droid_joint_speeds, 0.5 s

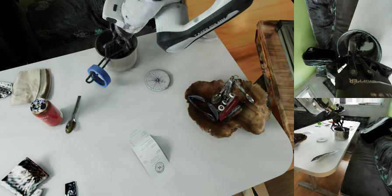R joints 22 51 -26 -87 -8 162 -27, 815 -13 120, 45 -31 -84, -56 63 -54, 11. Camera 640 525 680, 4 -46 -89, -100 -8 -1

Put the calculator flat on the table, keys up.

[0.00, 0.00, 0.00, 0.00, 0.00, 0.00, 0.00, 0.99]
